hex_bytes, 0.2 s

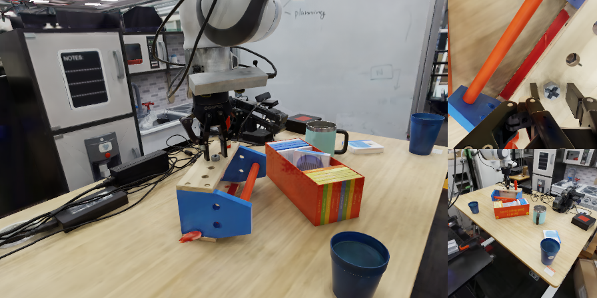R -28 224 560, 2 100 -1, -94 1 -35, 36. Camera 360, -2 36 93, 100 5 0

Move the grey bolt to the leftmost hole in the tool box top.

7FC7FE7FB800800800975
